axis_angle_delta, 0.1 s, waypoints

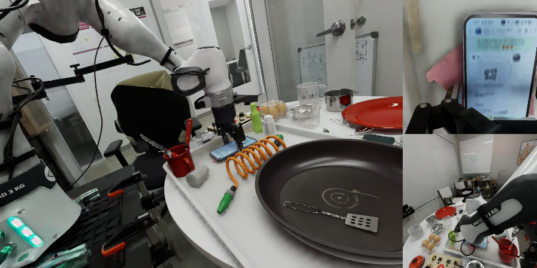R 535 93 17, 1 1 -100, -1 -100 -1, 88. Camera 237 -474 333, 31 89 -34, 87 -41 -28

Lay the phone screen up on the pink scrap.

position: -0.1 0.0 0.1; rotation: -0.73 0.66 -0.14 0.8
